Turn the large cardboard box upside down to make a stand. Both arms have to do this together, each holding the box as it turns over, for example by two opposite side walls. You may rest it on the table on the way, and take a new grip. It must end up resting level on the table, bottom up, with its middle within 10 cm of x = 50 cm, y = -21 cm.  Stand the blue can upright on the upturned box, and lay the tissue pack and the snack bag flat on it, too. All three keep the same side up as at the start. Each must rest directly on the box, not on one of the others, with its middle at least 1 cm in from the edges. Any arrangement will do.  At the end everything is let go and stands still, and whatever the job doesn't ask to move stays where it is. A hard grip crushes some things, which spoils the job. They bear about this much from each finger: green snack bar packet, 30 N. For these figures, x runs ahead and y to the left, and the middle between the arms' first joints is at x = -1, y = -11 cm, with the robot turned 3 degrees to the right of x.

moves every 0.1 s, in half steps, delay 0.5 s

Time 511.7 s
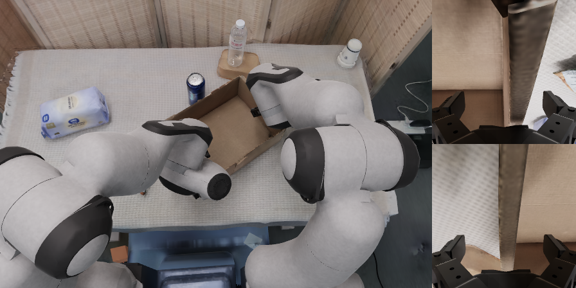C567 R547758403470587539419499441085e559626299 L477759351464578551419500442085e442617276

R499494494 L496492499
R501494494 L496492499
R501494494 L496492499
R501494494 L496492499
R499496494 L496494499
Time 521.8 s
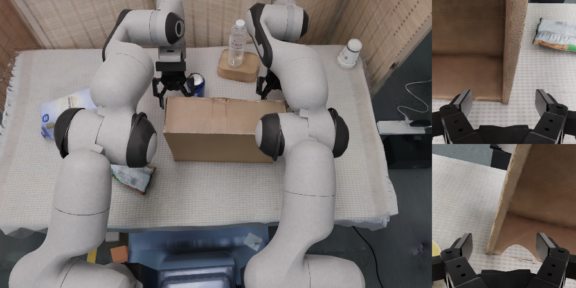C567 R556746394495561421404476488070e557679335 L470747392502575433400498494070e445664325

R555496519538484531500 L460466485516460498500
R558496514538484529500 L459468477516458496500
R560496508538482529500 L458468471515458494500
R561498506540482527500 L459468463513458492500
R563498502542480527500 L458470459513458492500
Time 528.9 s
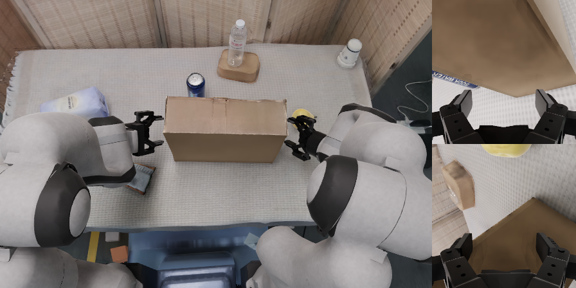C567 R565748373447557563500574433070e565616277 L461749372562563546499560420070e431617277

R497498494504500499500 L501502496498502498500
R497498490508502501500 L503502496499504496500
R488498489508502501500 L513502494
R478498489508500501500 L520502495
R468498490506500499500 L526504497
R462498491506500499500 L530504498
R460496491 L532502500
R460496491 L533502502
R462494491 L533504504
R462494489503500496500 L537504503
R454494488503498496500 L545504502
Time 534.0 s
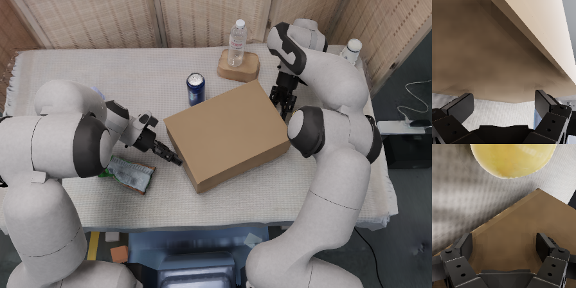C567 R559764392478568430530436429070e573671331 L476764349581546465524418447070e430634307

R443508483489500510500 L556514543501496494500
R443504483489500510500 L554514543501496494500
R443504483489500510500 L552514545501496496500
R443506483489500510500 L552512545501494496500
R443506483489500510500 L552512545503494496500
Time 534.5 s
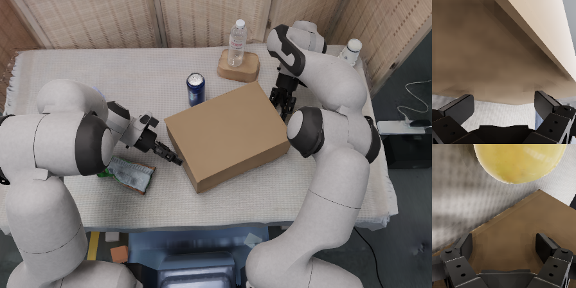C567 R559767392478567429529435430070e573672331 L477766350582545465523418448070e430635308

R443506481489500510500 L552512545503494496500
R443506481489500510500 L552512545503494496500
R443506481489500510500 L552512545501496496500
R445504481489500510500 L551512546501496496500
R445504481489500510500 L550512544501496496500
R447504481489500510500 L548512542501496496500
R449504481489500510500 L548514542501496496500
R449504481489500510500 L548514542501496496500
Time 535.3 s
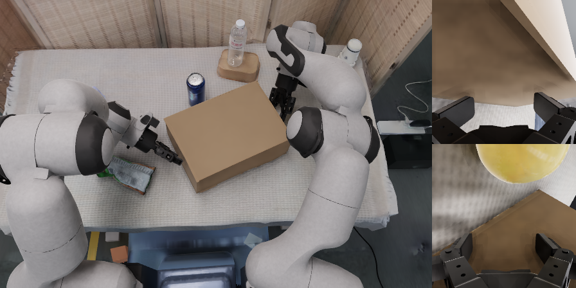C567 R559767392478567429530435430070e572673331 L478766350582545465523418448070e431636308

R449504481489500510500 L548514542501496496500
R466504488489500510500 L531514534501496496500
R481504496489500510500 L514514526501496496500
R503500506489500510500 L492510517501496496500
R524498515491500509500 L473508508501496496500
R535486522493500509500 L460496501
R544474524497500508500 L453486492
R533442518504500503500 L451470494
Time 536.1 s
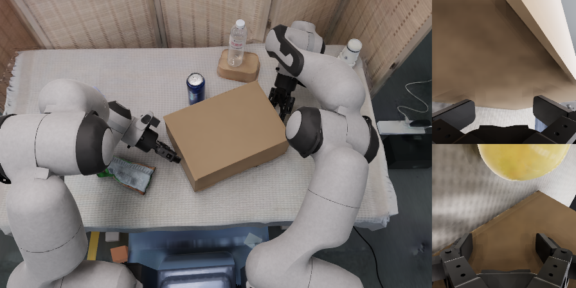C567 R559767392479567429529435430070e572673332 L478766350582545465523418448070e430636308

R520414511510502497500 L451452498
R502396500511502494500 L448450507
R494384489511502492500 L445456513503502506500
R489386479511504490500 L441466514501500506500
R488416473505504495500 L453480510499500506500
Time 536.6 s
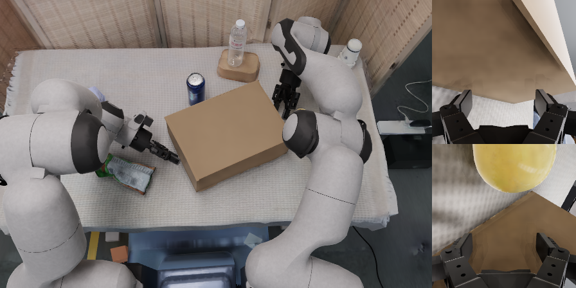C567 R563763395477565427529433431070e572679333 L473764350584542467521417449070e428635308

R479426466505506495500 L451488513505504507500
R471434462506508497500 L448492517512508511500
R462430461508510497500 L442492522518510512500
R469442462506508499500 L451494523517510510500
R451454454508508497500 L447492523519510510500
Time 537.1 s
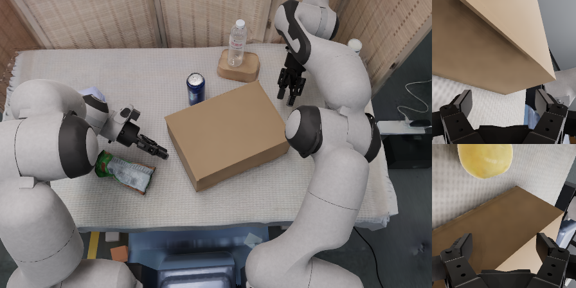C567 R564745399481572434524438425070e571667330 L465755352585542468521418446070e425631303

R435470448508508497500 L440494522524512511500
R416480443509508495500 L434494523526514513500
R434488446506506497500 L446498519520510511500
R432498443505506495500 L444498522520510511500
R429506439507508495500 L442498520522510513500
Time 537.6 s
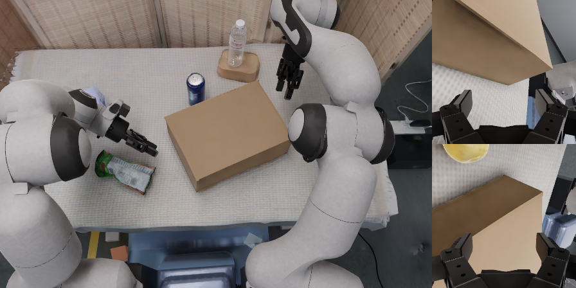C567 R559731397484578440517442420070e568651322 L456752354582547469521423440070e423629300

R419514438509508495500 L436498523526512515500
R434514442508506497500 L444500522522510513500
R431512437507506495500 L442496520522512513500
R429510437509508495500 L440496520522514513500
R423512434511510494500 L434494521524514515500
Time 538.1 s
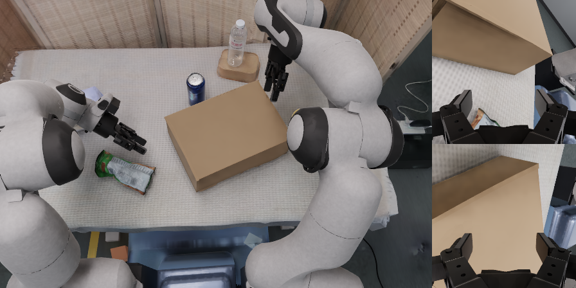C567 R546728392485583446512447416070e564639314 L447749355579554469519432430070e422627297

R437510440507508495500 L444498520520512513500
R437510436507506495500 L442496520520512513500
R435510434509508495500 L438496518522514513500
R424512433511508494500 L432494519524514515500
R439510440509508495500 L442496520520512513500
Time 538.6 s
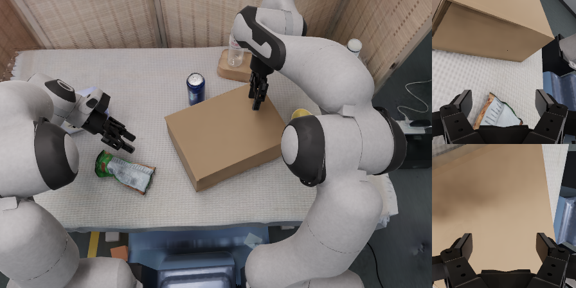C567 R533731387487586451507452413070e560632308 L439746356575560471517441421070e421625293

R437510436509508495500 L440494518520512513500
R437510436509508495500 L438492518520514513500
R428512433511508494500 L432492517522516515500
R444510441509508495500 L442496518520514513500
R441510437509508495500 L442494516520514513500
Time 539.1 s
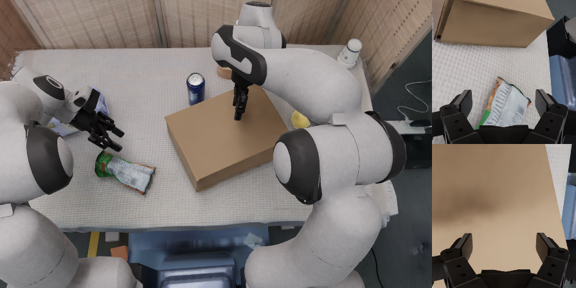C567 R519733378490591459500459409070e554626299 L429743357569567474513452413070e419623290

R439510436509508495500 L440492516520516513500
R432512432511510494500 L431490515522516515500
R448510440510508497500 L442492516518514514500
R445510437509508495500 L439492514518514514500
R445510435511508494500 L437492510520516515500
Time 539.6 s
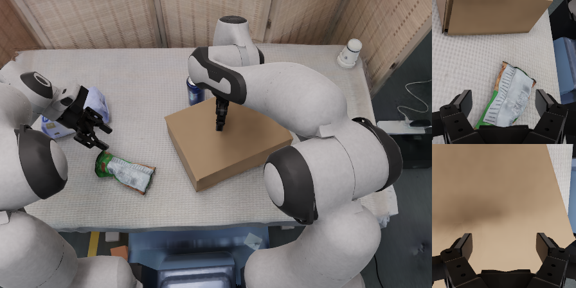C567 R507735372493593465495465407070e550622293 L420741358565572476509461408070e418621287

R436512432511508494500 L431490511522518515500
R450510440510506497500 L443492512518514514500
R449510436509506495500 L445506509518514514500
R449512436511508494500 L446520507518516516500
R442512431513510494500 L444534503520518515500
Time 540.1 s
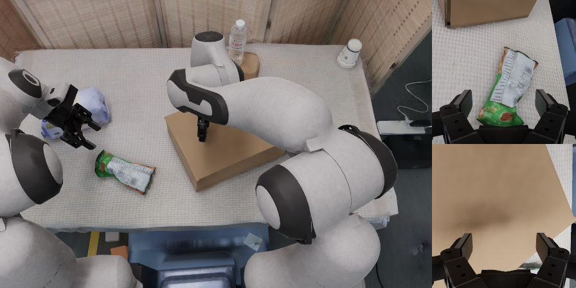C567 R495736364496596472490472405070e546619287 L411738358559577478502471404070e418620284

R456512441511508494500 L456534502516516514500
R458516439511506492500 L466546501516516514500
R458522441513506490500 L472556502516518516500
R452528440515506490500 L476568503518520516500
R465526450513504490500 L482558504514516514500
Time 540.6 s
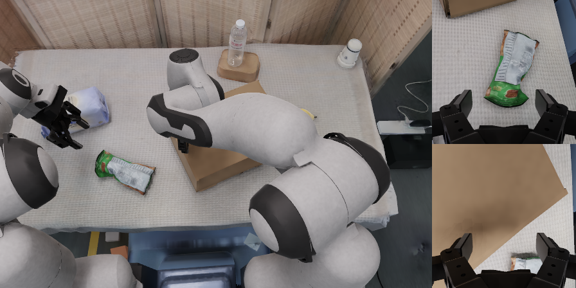C567 R480738354498598480484480403070e542617281 L402738358552583482494482402070e417619281

R468542456513504490500 L489564506512518515500
R471558464513504490500 L493568509514520516500
R467572468515506492500 L493576511515522518500
R472566471509504495500 L493564511510518515500
R477572477503502496500 L496562513508514513500
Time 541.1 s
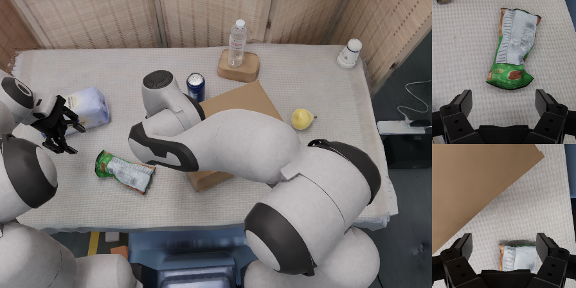C567 R470740345500599486479487403070e539617278 L397744356547587485486491401070e417619281

R486568486501502496500 L494556515508512511500
R491566495 L492554517508510511500
R492562497502500498500 L494550517506510511500
R494548497 L496542519505506509500
R494540497 L496538519503504508500
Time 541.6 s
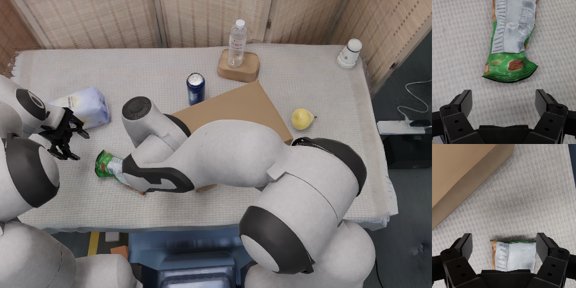C567 R462748338504600496474497403070e536618280 L398753355541591487477497403070e417619282

R496534499 L496534519503504506500
R496532501 L496534519503502506500
R496532503 L497536521503502506500
R496530503 L497534521505502505500
R496530503 L499534520505502505500
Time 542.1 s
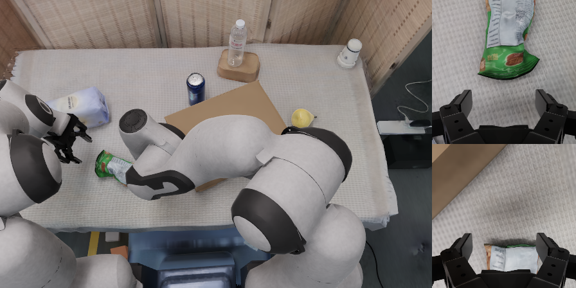C567 R460757337504600497473499404070e534621286 L397759354537592488473498404070e417620285

R496532503 L499534520
R496528503 L499530520
R496522503 L499526522
R498518502 L499524522
R499514504 L499522522
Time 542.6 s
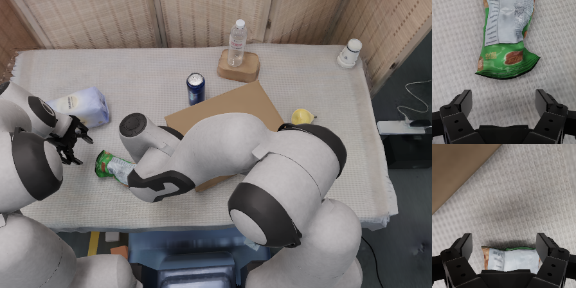C567 R459760337504600498473499404070e533622289 L397761354537592487472498404070e417621286

R499514504 L498520518
R500514502 L498516514
R500514500 L495508511
R498510500 L493500509
R498506500 L493496505
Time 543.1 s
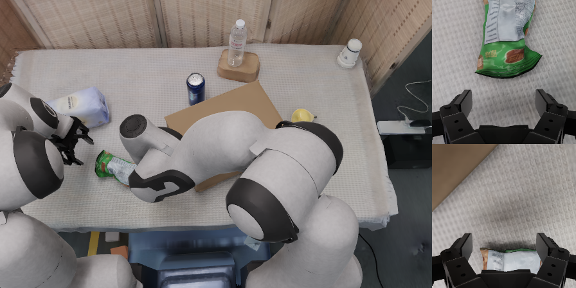C567 R459762337504600497473499404070e532624290 L397762354536593488472499404070e417621287

L494494503
L498494498
R502496500 L502496498
R502496500 L506496497
R502496500 L506496497
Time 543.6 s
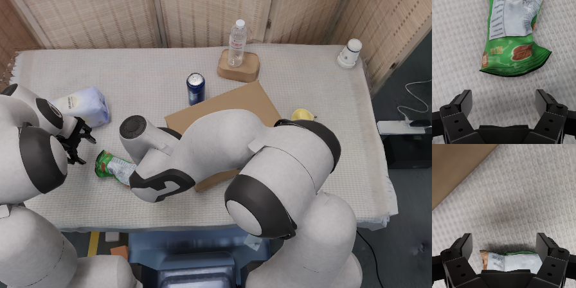C567 R459764337505600497473499404070e532624292 L397765357534593489471499404070e417623290

R502496500 L505496495
R502496500 L503496496
R502496500 L502496498
R502496500
R502496500
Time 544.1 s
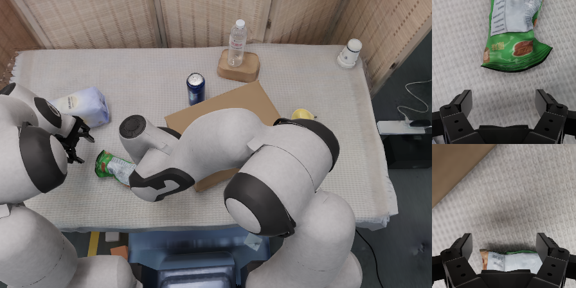C567 R459764337505600497474498404070e532625292 L397765357534593489471500404070e417623290

R502496500
R502496500
R502496500
R502496500
R504498499
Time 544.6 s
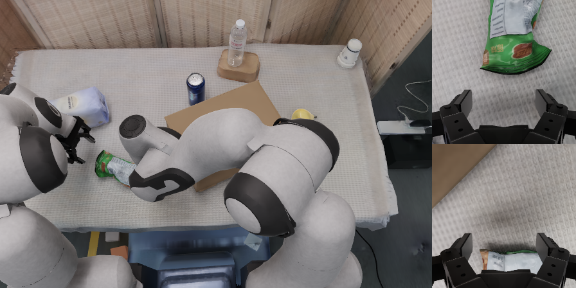C567 R459764337505600497474498404070e532625292 L397765357535593489471499404070e417623290

hold
R504500497
R504500497
R504500497
R502514498500502498460 L502510498500500500460
R500526498500502498460 L502524498500500500460
R496542499500502498462 L502542500500500500463
R490558497498502500478 L502558500500502500479
R482566498498500502494 L502568500498504500494
R476568501 L500574502
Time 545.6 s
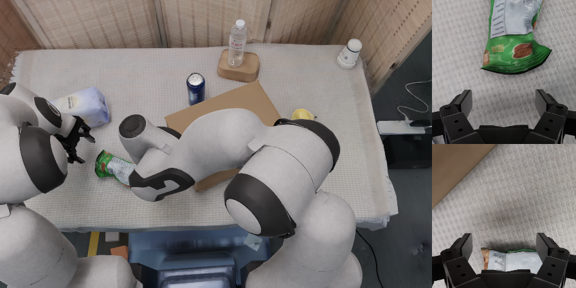C567 R458763338505600497473499404069e532625292 L397765357535593489471499404068e417623290

R472560504 L499568504
R471550508 L495560511
R471536510 L497546510
R473528512 L501534510
R477520511 L509526507
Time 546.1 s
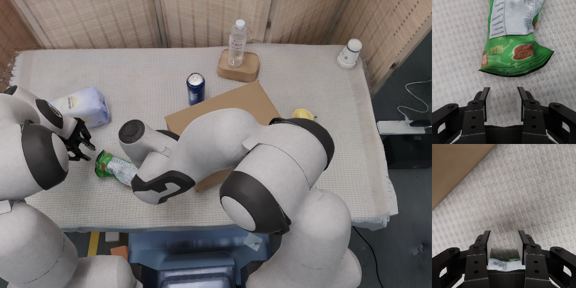C567 R459768337507600499472501404030e530626294 L398768356536592488472499404030e417624292

R481518511 L517524504
R483518508 L524522501
R485518508 L528522496
R487518506 L531522490
R490514503 L533520488
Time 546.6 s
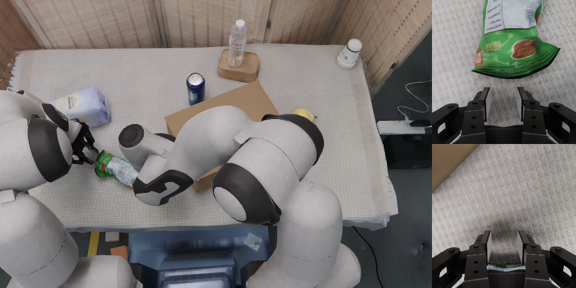C567 R457773337507600498473500404030e527630298 L399774355536592487471498404030e417627296

R490508503 L533516488503500506500
R492502503 L535512487503500506500
R484496504 L535508487
R478496505 L538506485
R476496505 L538506483
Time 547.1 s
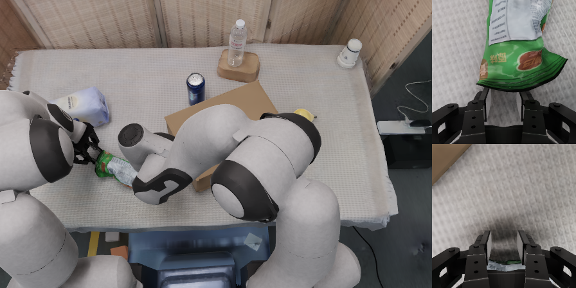C567 R456775338506600498473500404030e526631299 L403775356537592487470498405030e417627296

R471496508 L540506483
R473474508 L540484481
R473452508 L540464481
R473420508 L538432481
R473388506 L537406477
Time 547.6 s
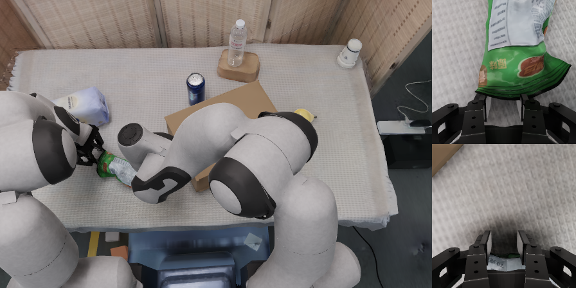C567 R455776338506600498473499404030e526632301 L406776355535593488470499405030e419626296

R474374503501502506500 L534404471
R476372503501500508500 L534412465494502499500
R480392501501500508500 L535442463494502499500
R480416499499498508500 L537468461492502499500
R481442496499498508500 L537494459490502499500
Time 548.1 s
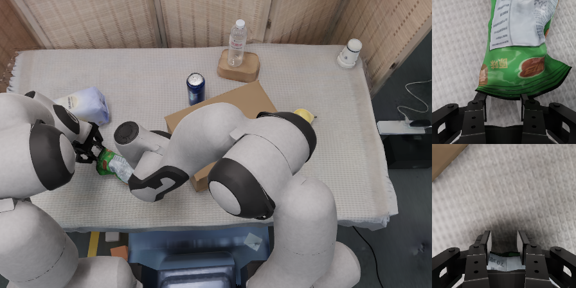C567 R454773339509600497472500404030e526631299 L407769357534593491471501404030e420623290

R479458495499500510500 L537510461488502502500
R477466495497500510500 L535516461488504502500
R477466495498500512500 L535516463488504502500
R477466495498500512500 L536514465490504499500
R475466495500500512500 L536514467490504499500
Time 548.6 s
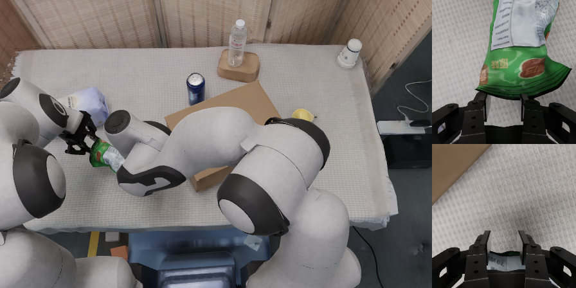C567 R454760340510599498472501404030e529626293 L406754358535593494472504404030e421618280

R475466495499500510500 L536514467490504499500
R475466495499500510500 L536514467490504499500
R478448499499496510500 L536496465490500499500
R478430501499494510500 L535478463490498499500
R489398506500488512500 L541446458490492499500
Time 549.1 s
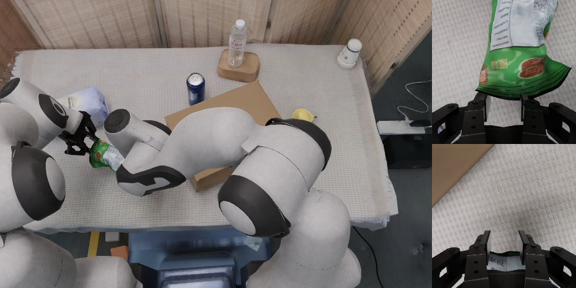C567 R454760340510599498472501404030e529625292 L406755357535593493472504404030e421617279

R497370508500484512500 L548418455490488501500
R534362512500478512500 L582410447492482501500
R566364511501476510500 L615412440492480501500
R586394507503476510500 L637442437494480501500
R591426502503478510500 L645470438492484501500
R586450497503482510500 L643494440492486501500
R555466491504486512500 L613508453492490501500
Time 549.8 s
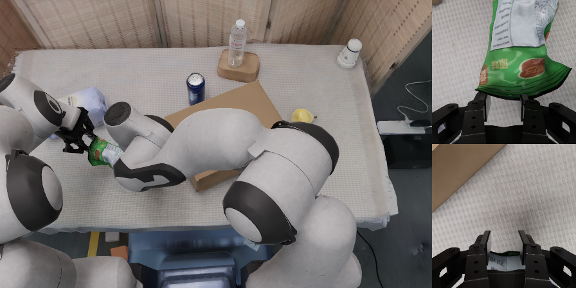C567 R457750342510599496478498402030e532622286 L408745356536593494479502402030e422615271

R550470495504488512500 L608512465496488501500
R548472500504486514500 L608510475498484500500
R559470504504484514500 L618506480498482500500
R543472502504488514500 L603504482498486500500
R547470504504488512500 L607500484500486502500
